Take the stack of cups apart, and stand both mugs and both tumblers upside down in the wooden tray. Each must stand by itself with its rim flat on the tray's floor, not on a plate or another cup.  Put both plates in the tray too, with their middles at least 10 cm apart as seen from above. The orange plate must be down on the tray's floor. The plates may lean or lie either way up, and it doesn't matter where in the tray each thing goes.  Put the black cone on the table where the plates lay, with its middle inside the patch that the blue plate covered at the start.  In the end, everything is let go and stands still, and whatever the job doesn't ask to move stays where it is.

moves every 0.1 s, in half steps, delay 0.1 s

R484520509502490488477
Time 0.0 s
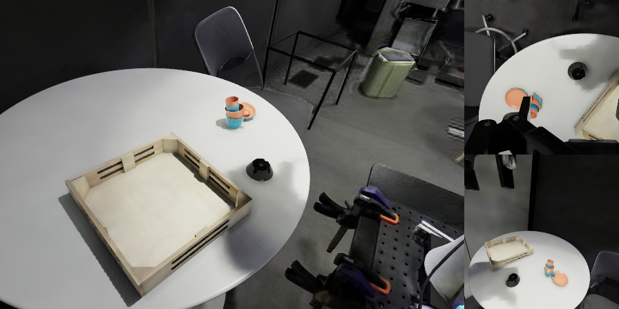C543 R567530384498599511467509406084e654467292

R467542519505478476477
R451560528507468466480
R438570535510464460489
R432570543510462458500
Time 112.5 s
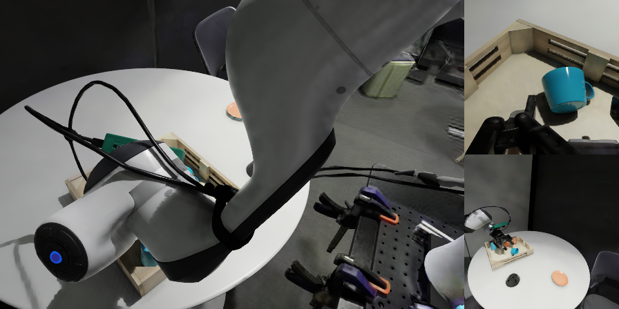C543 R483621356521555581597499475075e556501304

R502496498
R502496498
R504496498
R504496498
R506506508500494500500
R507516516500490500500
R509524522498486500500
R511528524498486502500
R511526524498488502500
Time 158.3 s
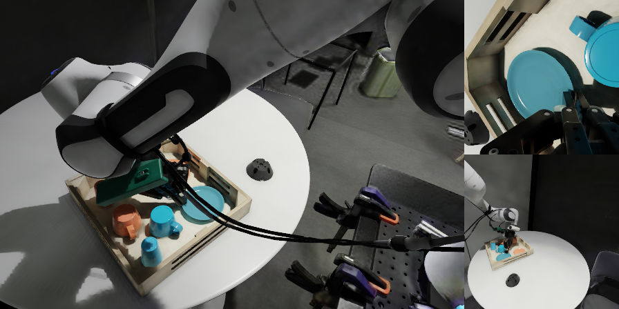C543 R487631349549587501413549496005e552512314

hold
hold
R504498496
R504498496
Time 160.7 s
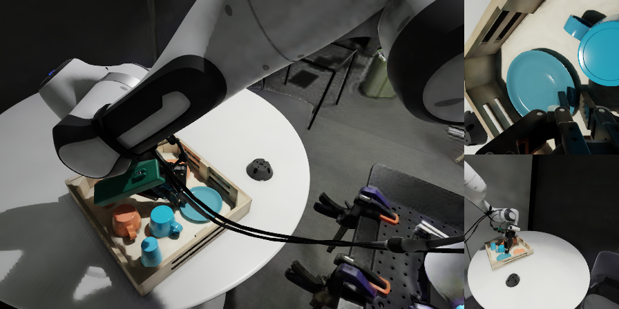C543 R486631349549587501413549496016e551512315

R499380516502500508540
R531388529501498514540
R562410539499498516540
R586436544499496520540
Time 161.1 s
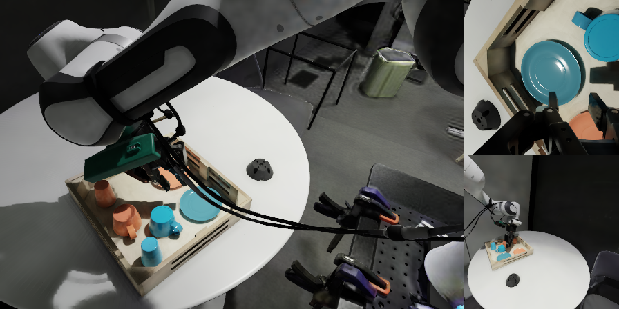C543 R485617352546589500411546498039e555505315

R575466533501494518540
R579476531501492518533
R581478533501492522524
R586476542503490524516
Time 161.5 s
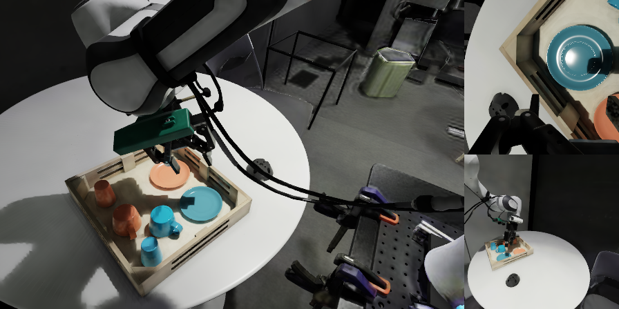C543 R494611357539592498408539499072e564491315

R571476535503492520508
R573478535501492520500
R574482539501490524500
R582488547503490526500
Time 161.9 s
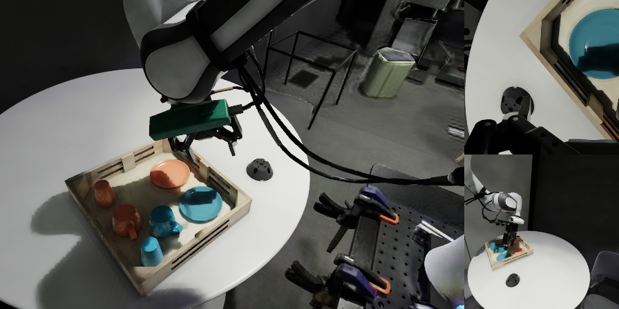C543 R505609363531595498405531500084e573482316

R566488539503490520500
R571492537503490520500
R569498537503490522500
R576504543503490524500
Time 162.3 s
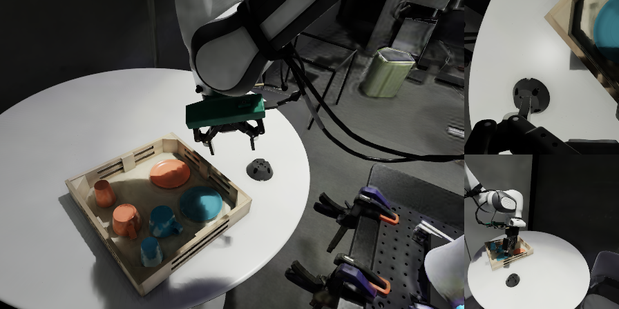C543 R515609369523597498403523500084e582475318

R561502537503492520500
R563506537503492520500
R561512537503492522500
R562516539503492524500
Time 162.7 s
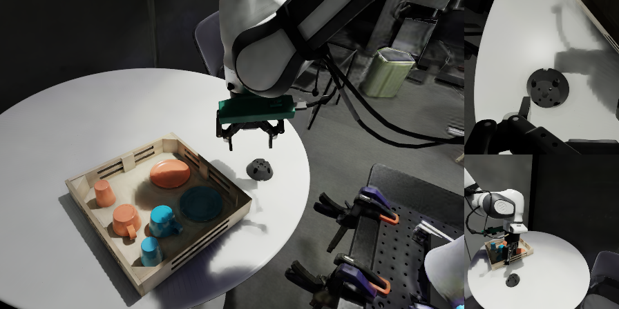C543 R526611375515599498401515499084e589472320

R551514530501492522500
R533520521501492518500
R513526513501492516500
R502530508503492514500
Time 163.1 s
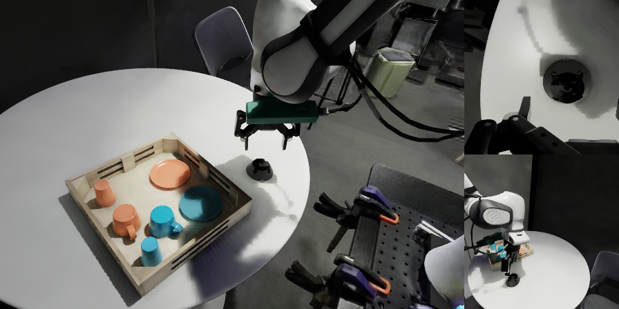C543 R535615379508600498400508499084e592470322

R496532506503492512500
R494532510504494510500
R494528512504494508500
R493526514504494508500
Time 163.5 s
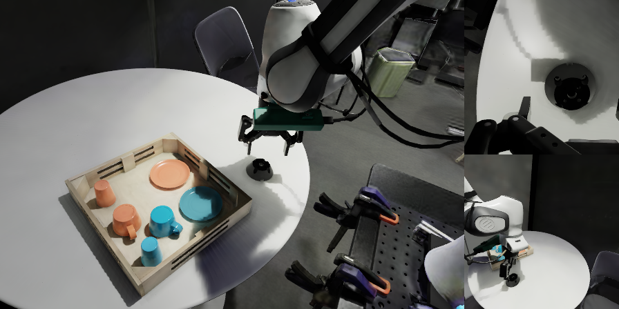C543 R536619379503600498400503499084e592471323

R493524516504492508500
R493524516504492508500
R493524516506494506500
R491518514506494506500
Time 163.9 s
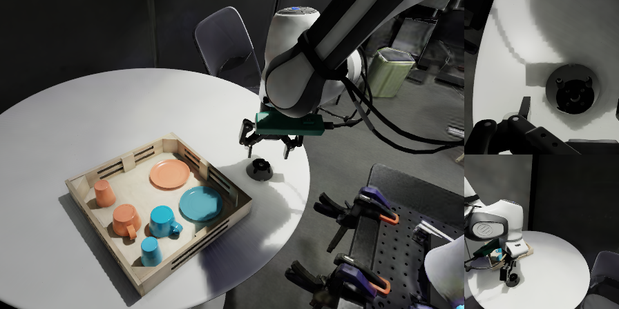C543 R537622379501600497400501499084e590472324

R490512512506494504500
R488506509504492504500
R488504511504492504500
R488502511504494504500
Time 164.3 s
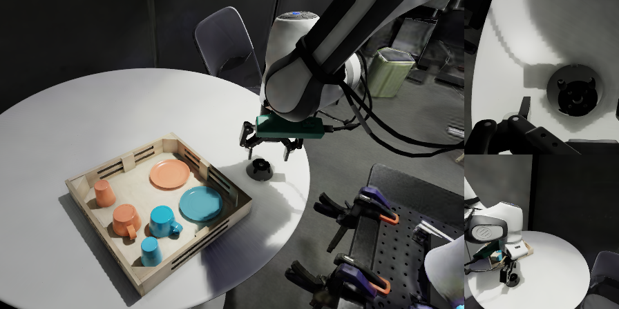C543 R537624379501600498400501499084e589472325

R488502511504494504500
R490504510504494504500
R494504508
R496504506
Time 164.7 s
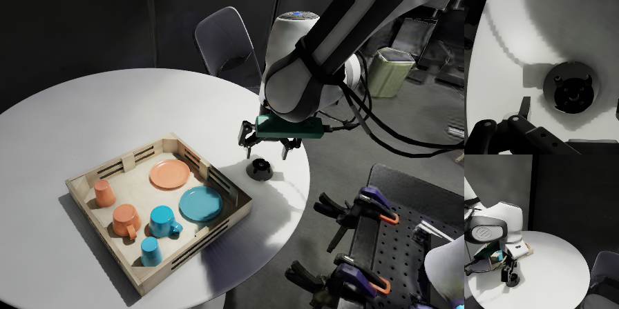C543 R536624380500600499400500496084e589473325

hold
hold
hold
hold
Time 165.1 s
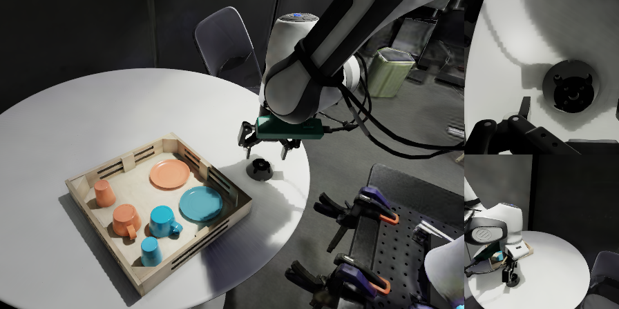C543 R536624381499600500400499495084e588473325

R496516500
R494532502
R494546502
R494550504
R496546506
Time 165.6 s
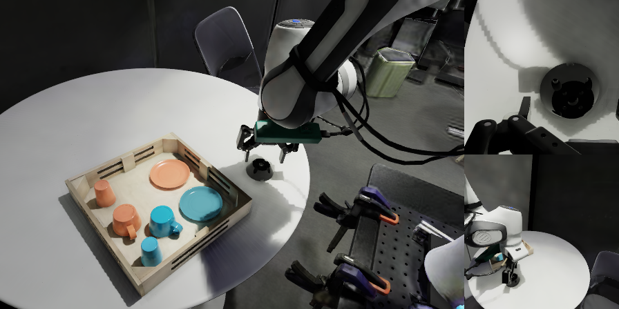C543 R535628380499600499400499496084e586475326

R496532506
R496524506
R494518504
R494518504
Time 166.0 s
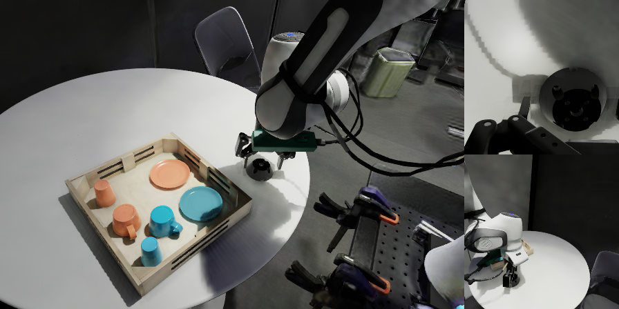C543 R535633381499600499400499496084e582478328

R496516502
R498518504
R498518504
R498516504
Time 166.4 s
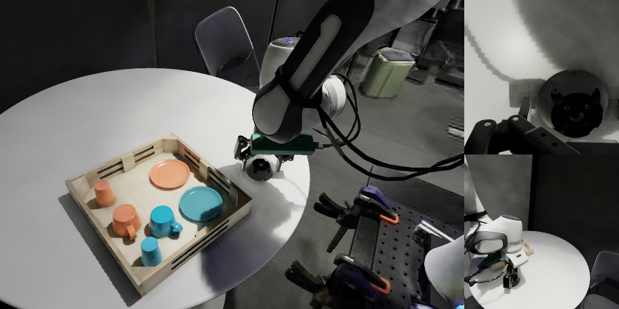C543 R535635381499600499400499496084e580479329

R498510502
R498506502
hold
hold
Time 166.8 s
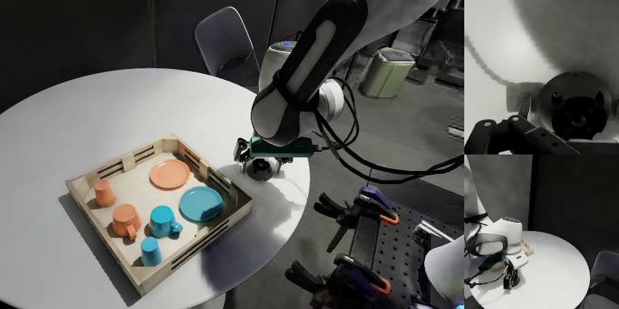C543 R535637381499600499400499496084e579481330

hold
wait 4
R500500500500500500460
R500500500500502500460
R500500500500502500460
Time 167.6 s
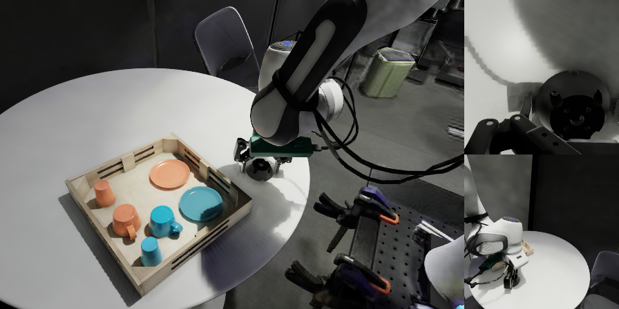C543 R534636381499600500400499495078e579481330

R510504498500502498460
R512502499500502498460
R512502499500502498460
R512502499
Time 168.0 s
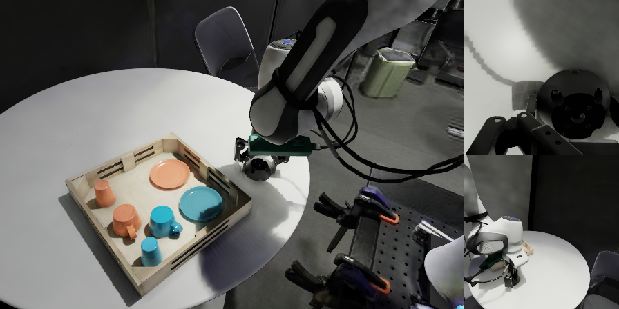C543 R534636381498600500400498495073e580480330

R510502498
R510502498
R510502498
R510478508
R509456518
R500454544
R489454562
R481458577
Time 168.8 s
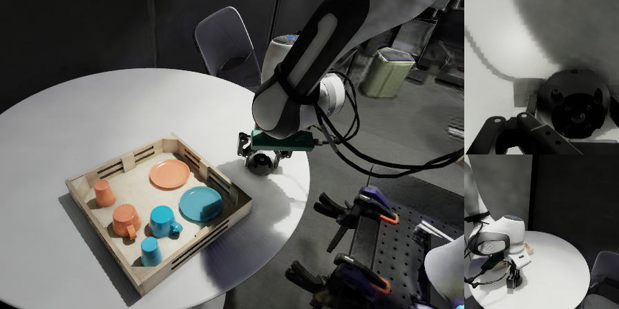C543 R535634386499600501400499498073e580480331

R482468559496496498490
R483476567496494498490
R483486575496494496490
R480490589496494496490
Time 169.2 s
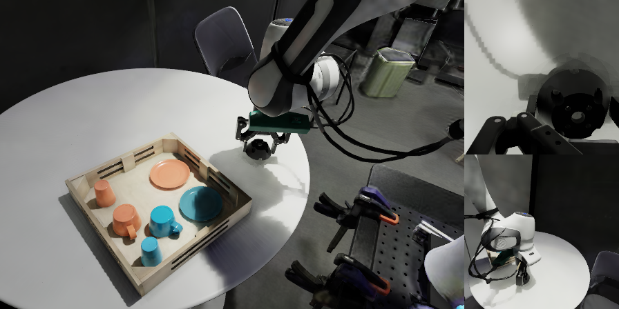C543 R534630396497600501400497499073e581480333

R483492571496494496490
R481494575496494496490
R481494579496494496490
R476492591496494496490
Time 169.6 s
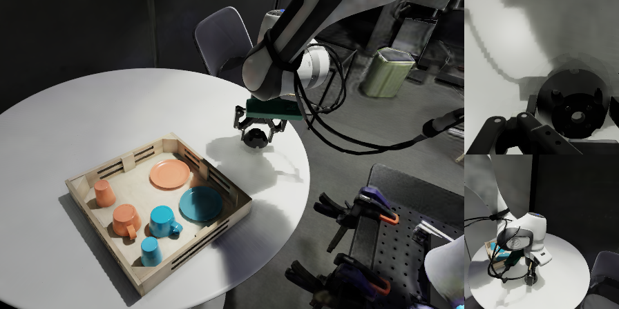C543 R532629407497600501400497499073e580483337

R481492571498494496490
R481492577498494496490
R481494579498494494490
R478492591496494494490
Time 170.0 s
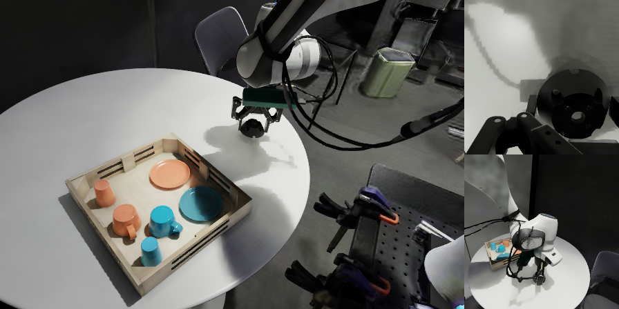C543 R531629418497600501400497499073e578488342

R481494573496494494490
R483494579498494496490
R480496585498494496490
R480494589498494496490
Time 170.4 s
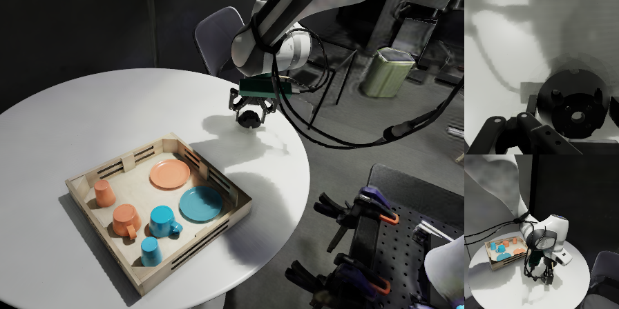C543 R529629429497600501400497499073e577493347

R481494575496494496490
R483502567496494496490
R482508557498494496490
R482510549498494496490
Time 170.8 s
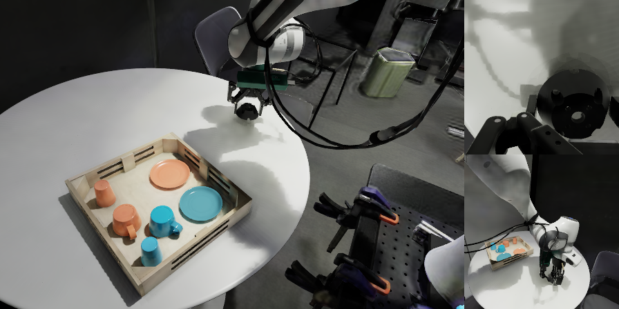C543 R528630439497600501400497499073e576498352

R482510541498494496490
R483506535496494496490
R485502529496494496490
R485496523496494498490
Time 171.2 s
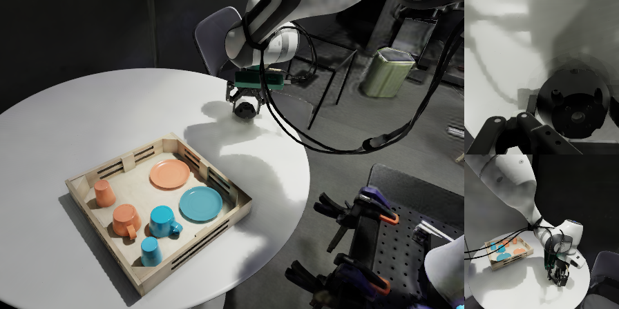C543 R527633445498600501400498498073e575504355

R487498517496496498490
R490502510496496498490
R490504506496496498490
R490504504498496498490
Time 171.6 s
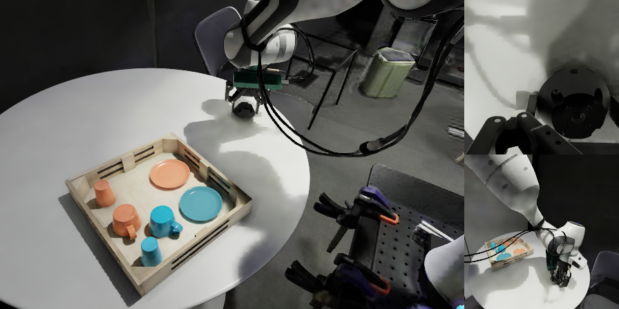C543 R527634447498600501400498498073e574506357

R490498504
R490494504
R488490505
R488488505
